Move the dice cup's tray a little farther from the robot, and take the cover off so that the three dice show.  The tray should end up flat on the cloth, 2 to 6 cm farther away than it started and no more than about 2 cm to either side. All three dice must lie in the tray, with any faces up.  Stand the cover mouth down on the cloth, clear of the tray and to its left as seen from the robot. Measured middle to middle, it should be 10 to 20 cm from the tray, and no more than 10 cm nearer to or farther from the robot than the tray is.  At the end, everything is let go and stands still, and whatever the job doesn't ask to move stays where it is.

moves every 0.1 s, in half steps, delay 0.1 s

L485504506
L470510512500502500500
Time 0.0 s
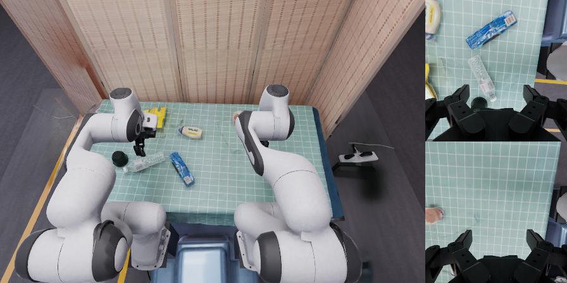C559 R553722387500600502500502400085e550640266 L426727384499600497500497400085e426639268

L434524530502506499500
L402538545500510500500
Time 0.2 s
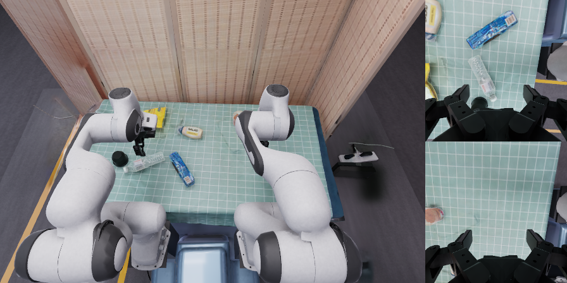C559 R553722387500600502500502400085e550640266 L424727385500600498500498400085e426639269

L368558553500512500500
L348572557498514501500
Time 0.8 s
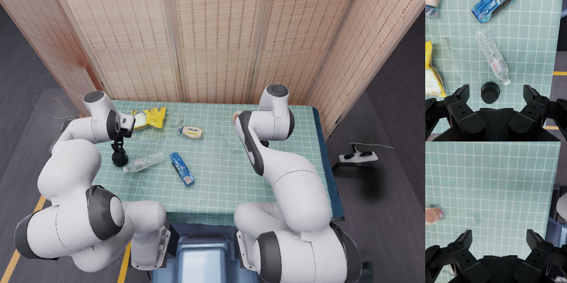C559 R553722387500600502500502400085e550640266 L395740396502600502492502400085e423633287

L361624552495516504500
L371638550495518504500
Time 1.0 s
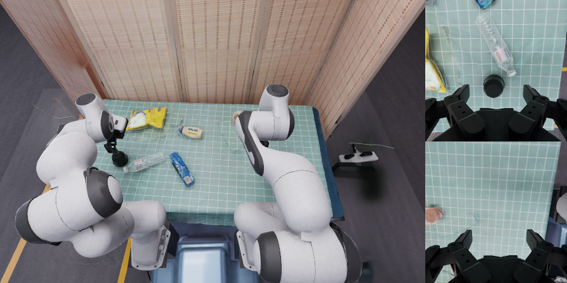C559 R553722387500600502500502400085e550640266 L385748399501600503489503401085e420632297

L400644540494516502500
L423646533494512502500
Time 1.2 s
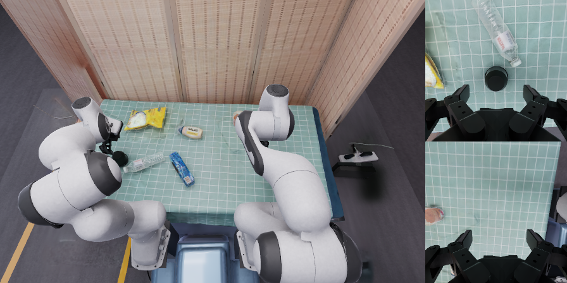C559 R553722387500600502500502400085e550640266 L377757401501600503485503401085e418632308

L453624518494508502500
L474600506496506502500
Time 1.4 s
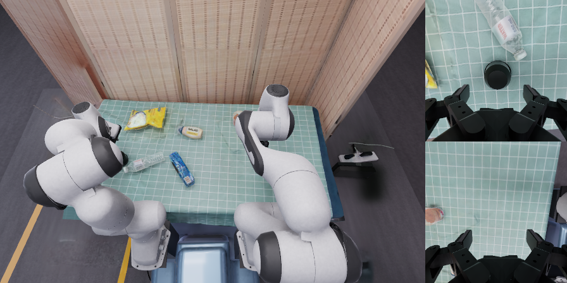C559 R553722387500600502500502400085e550640266 L373767403500600502483502401085e417633318

L486562502
L491532504
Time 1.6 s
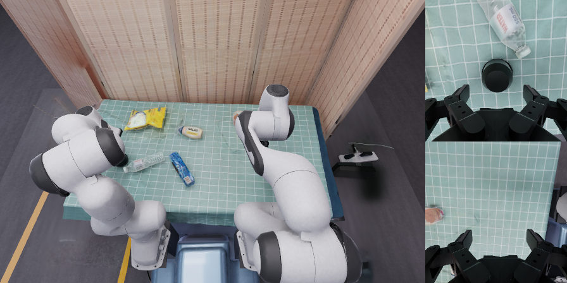C559 R553722387500600502500502400085e550640266 L372773402500600500482500402085e416634324

L493514505
L494506507
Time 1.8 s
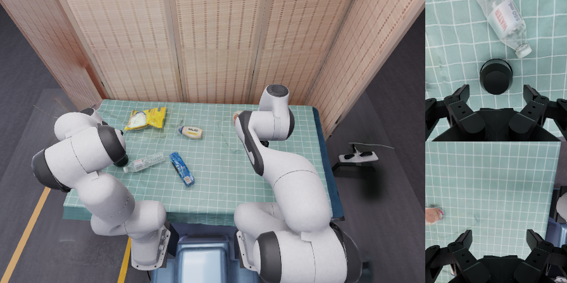C559 R553722387500600502500502400085e550640266 L372774402500600500482500402085e416635325

L496506506
L495506504
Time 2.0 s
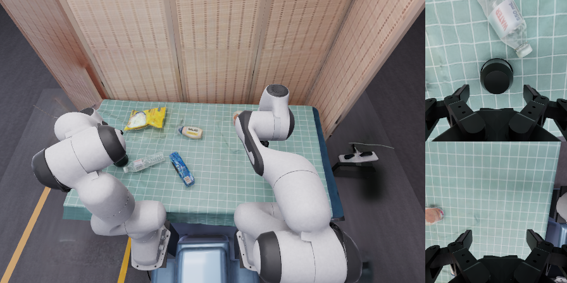C559 R553722387500600502500502400085e550640266 L372773403500600501482501402085e416635325

L496508502
L496508502
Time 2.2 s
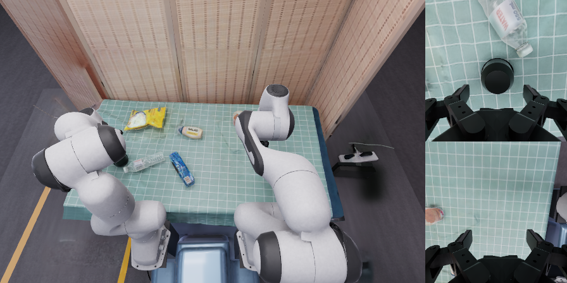C559 R553722387500600502500502400085e550640266 L372773403500600501481501402085e416635326

L496506502
L496504502
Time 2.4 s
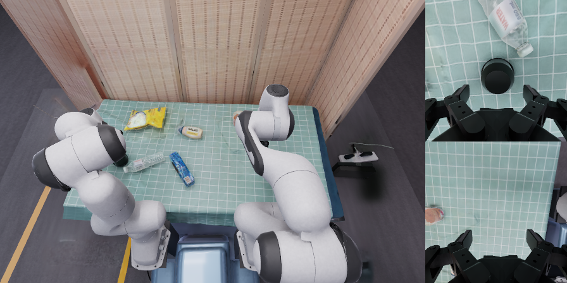C559 R553722387500600502500502400085e550640266 L371774403500600501481501402085e416635326

hold
hold
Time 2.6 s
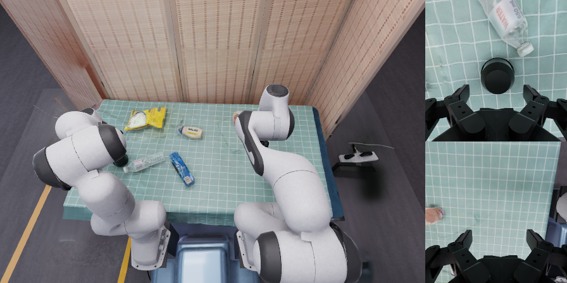C559 R553722387500600502500502400085e550640266 L371774403500600501481501402085e416635327

hold
hold
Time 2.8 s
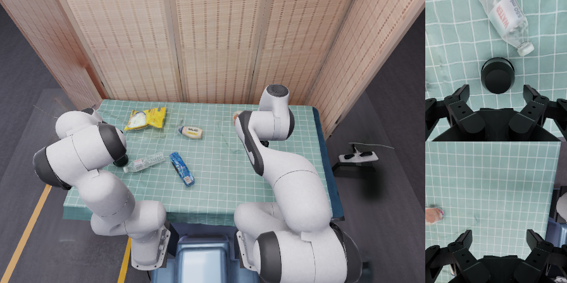C559 R553722387500600502500502400085e550640266 L371774403500600501481501402085e416635327

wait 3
L502516499
L504532500
L503556501
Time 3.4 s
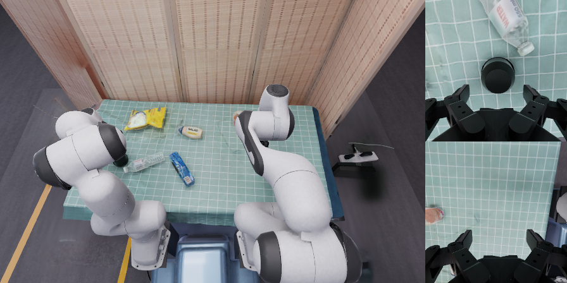C559 R553722387500600502500502400085e550640266 L371775403500600501481501402085e416635328

L500576500
L499580498
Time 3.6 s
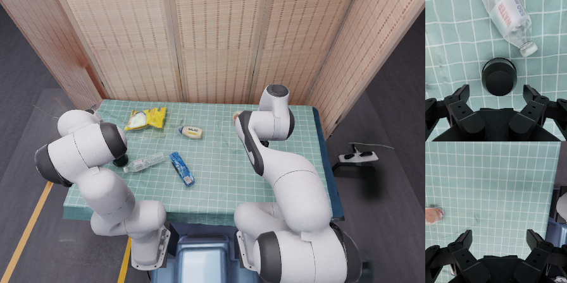C559 R553722387500600502500502400085e550640266 L371779404501600502481502402085e416637332

L498576496
L500560494
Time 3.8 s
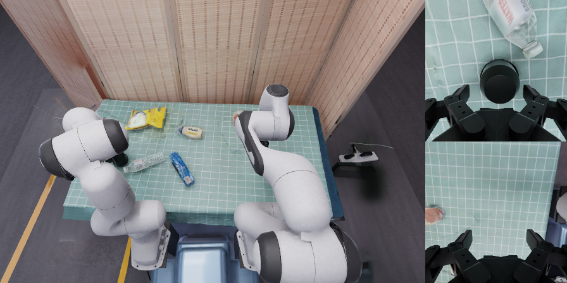C559 R553722387500600502500502400085e550640266 L371784403501600501481501402085e415638335

L501546493
L500526496
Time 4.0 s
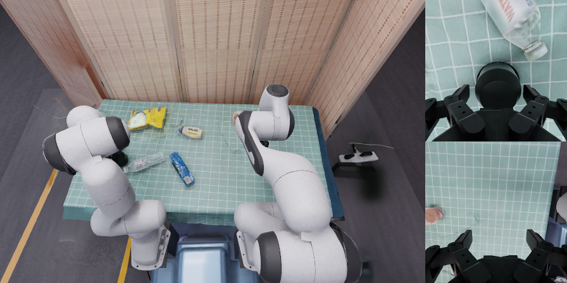C559 R553722387500600502500502400085e550640266 L372789402500600501481501402085e415640340

L499512498
hold
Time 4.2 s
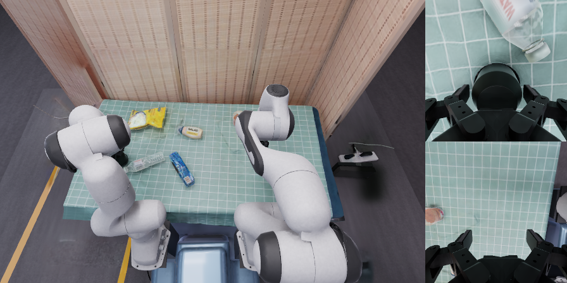C559 R553722387500600502500502400085e550640266 L372791402500600500481500402085e415641341

hold
hold
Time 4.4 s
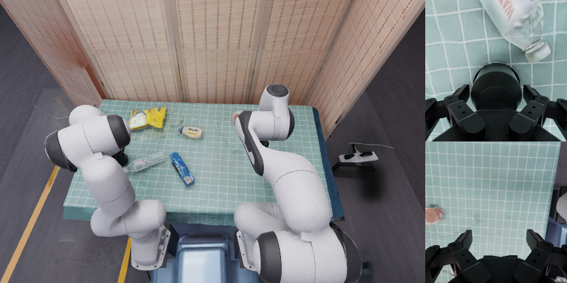C559 R553722387500600502500502400085e550640266 L372791402500600500481500402085e414641341

hold
hold
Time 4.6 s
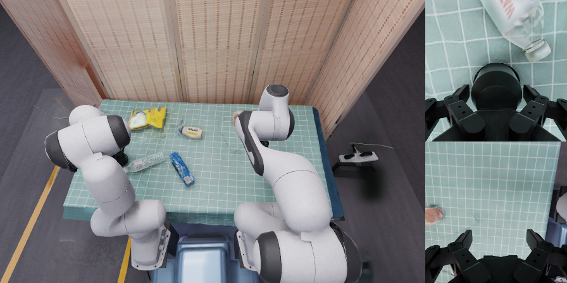C559 R553722387500600502500502400085e550640266 L372791402500600501481501402085e414641341

L502498499500500500460
L502498499500500500460
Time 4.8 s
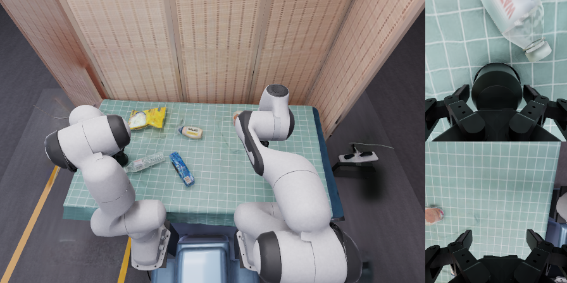C559 R553722387500600502500502400085e550640266 L372791402500600501481501402081e414641341

L502498506500500500460
L502498510500500500460
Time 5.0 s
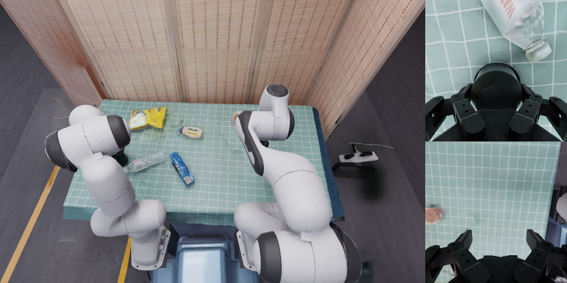C559 R553722387500600502500502400085e550640266 L372791402500600501481501402071e414641341

L501500523500500500460
L499500535500498500460
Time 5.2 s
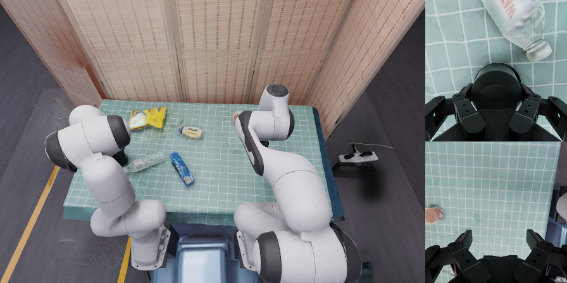C559 R553722387500600502500502400085e550640266 L372791403500600501481501402070e415641341

L498500546498498501460
L498502551
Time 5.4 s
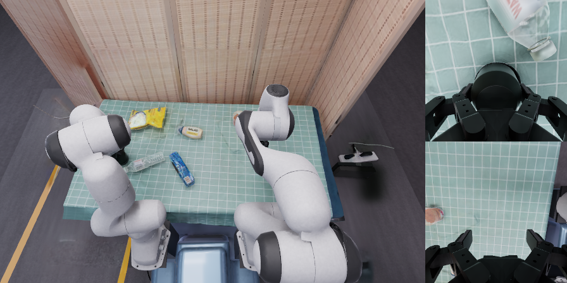C559 R553722387500600502500502400085e550640266 L372790405500600502480502402070e415641342

L500504546
L501506539495496498490
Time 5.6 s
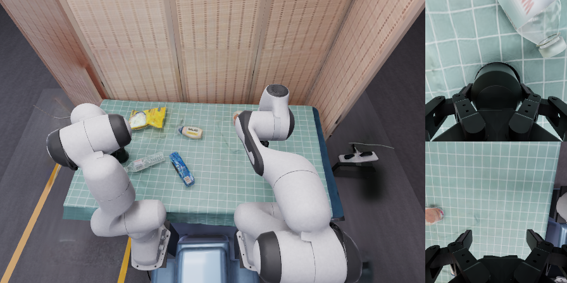C559 R553722387500600502500502400085e550640266 L371790409499600503480503402070e415642343

L504492524495496498490
L505478511494496496490
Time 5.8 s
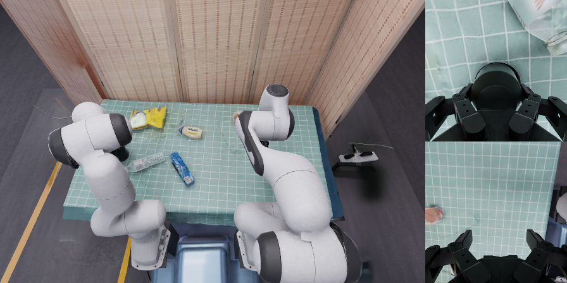C559 R553722387500600502500502400085e550640266 L371790412499600503480503402070e415643345

L504450505494496496490
L502424499495496498490
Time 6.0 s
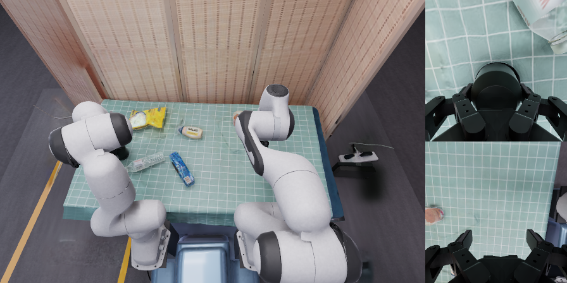C559 R553722387500600502500502400085e550640266 L371789413500600503480502402070e415643344

L465414495
L430412488
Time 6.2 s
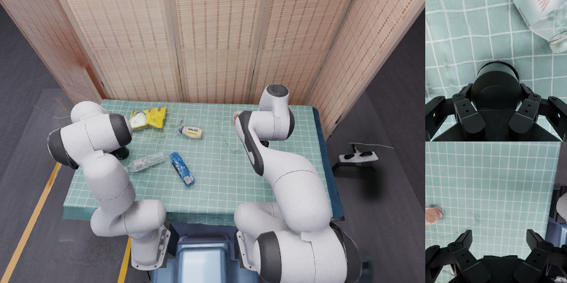C559 R553722387500600502500502400085e550640266 L370784414500600503480503402070e415642342

L396434485
L375460481493500499490
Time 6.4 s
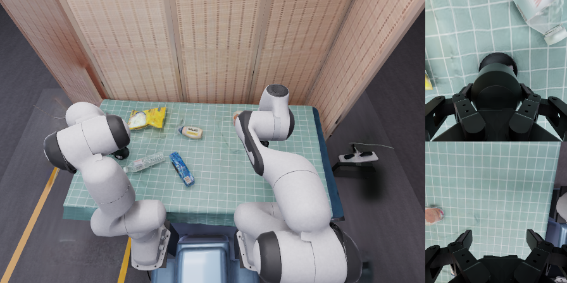C559 R553722387500600502500502400085e550640266 L363779414500600504482504402070e414640339

L361488485493500499490
L357510491493502499490
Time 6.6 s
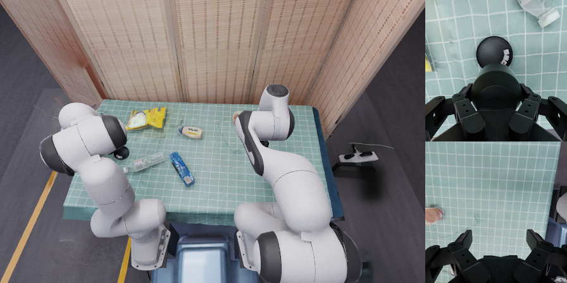C559 R553722387500600502500502400085e550640266 L353776412499600504482504402070e411641339

L379548501493500499490
L401580507492502497490
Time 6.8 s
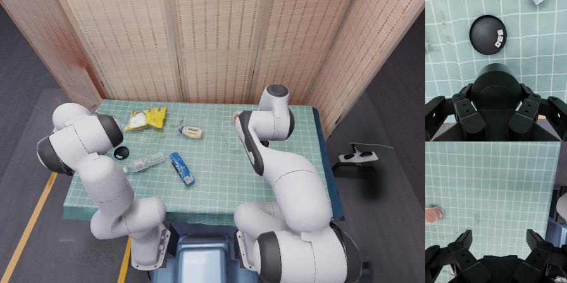C559 R553722387500600502500502400085e550640266 L343777411499600504482504402070e408643342

L442588511492502497490
L471586514492502497490
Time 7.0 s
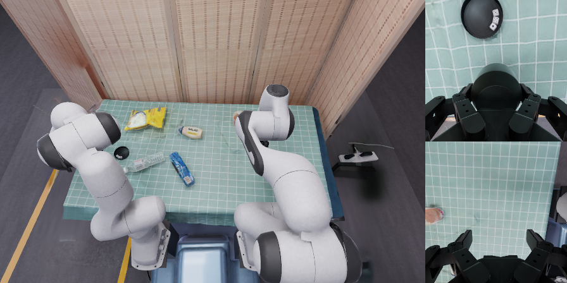C559 R553722387500600502500502400085e550640266 L338781411499600503482503402070e405646345

L491566510
L502546506
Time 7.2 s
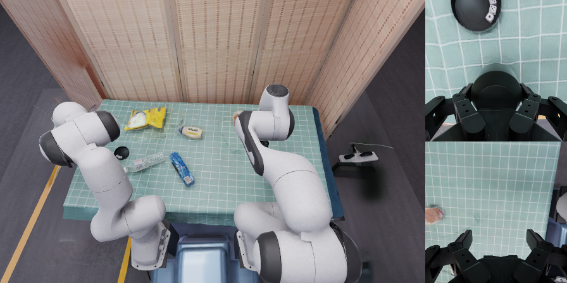C559 R553722387500600502500502400085e550640266 L336789411501600500482501402070e402650351

L502522504
L497506503
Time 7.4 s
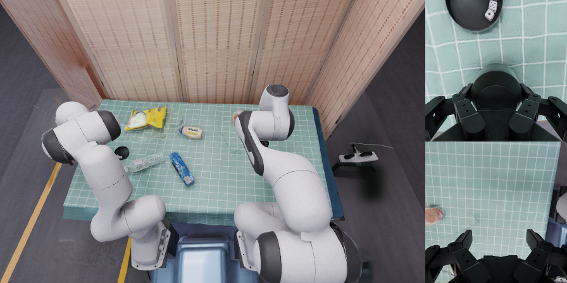C559 R553722387500600502500502400085e550640266 L337792411501600500481500402070e402652352

L496502502
L496502502
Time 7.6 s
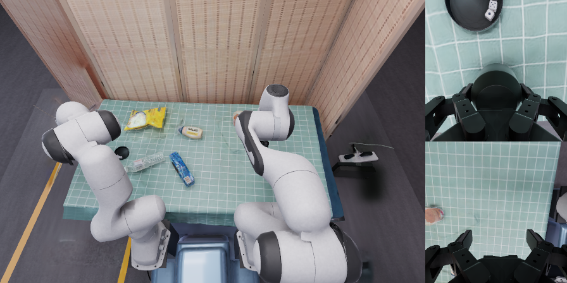C559 R553722387500600502500502400085e550640266 L337792411501600500481500402070e402652352

L496502502
L496502502
L496502502
L496502502
L496502502
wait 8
L502502499500500500515
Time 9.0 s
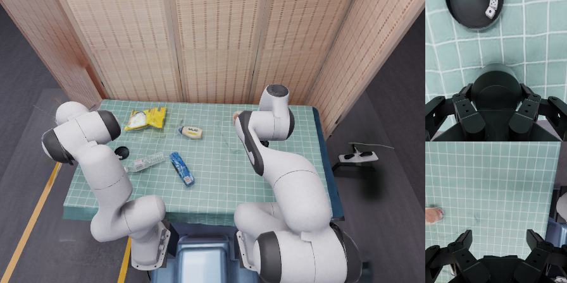C559 R553722387500600502500502400085e550640266 L336792411500600500481500402070e401652352

L502502499500500500515
L502498499500500500515
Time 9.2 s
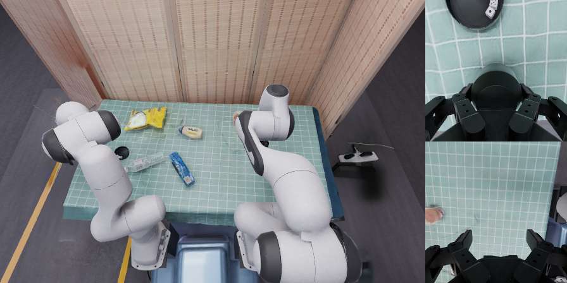C559 R553722387500600502500502400085e550640266 L336792411500600500481500402076e401652353

L502494499500500500509
L504472498
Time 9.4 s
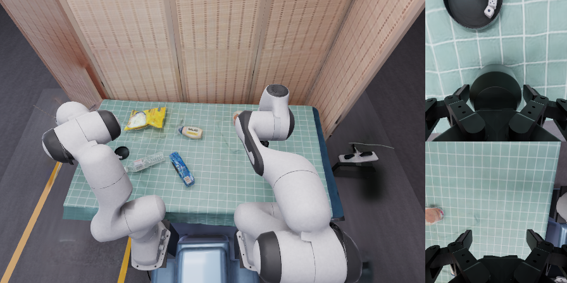C559 R553722387500600502500502400085e550640266 L336793411500600500481500402085e401653353

L507452497
L507418495
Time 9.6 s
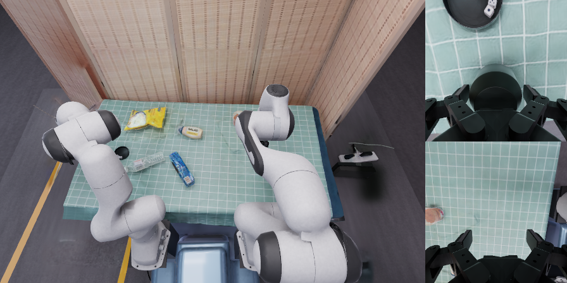C559 R553722387500600502500502400085e550640266 L336792411500600500481500402085e401652353

L510386492
L510356492
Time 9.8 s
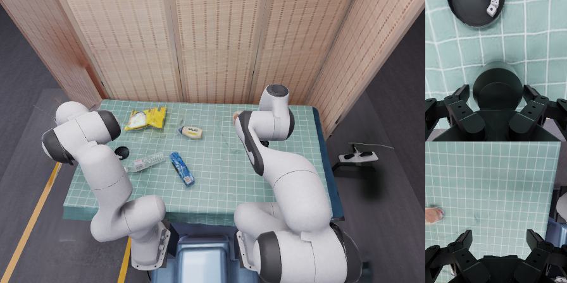C559 R553722387500600502500502400085e550640266 L335788412499600502481501402085e402651351

L511338491
L517372489
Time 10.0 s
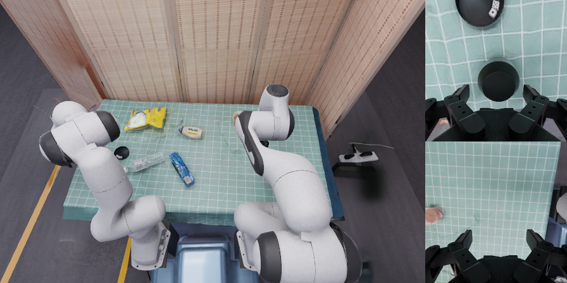C559 R553722387500600502500502400085e550640266 L334779413499600502480502402085e404647347

L520416485
L522456480495496498500
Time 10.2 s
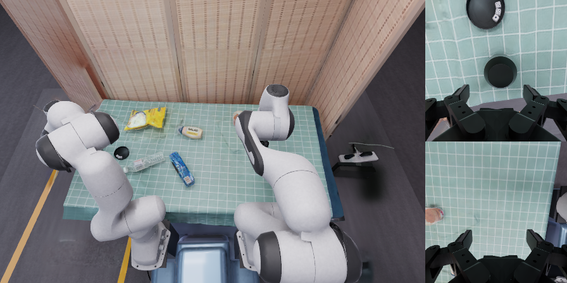C559 R553722387500600502500502400085e550640266 L334772414499600503480503402085e405645344

L520482476493498499500
L520490476493498499500
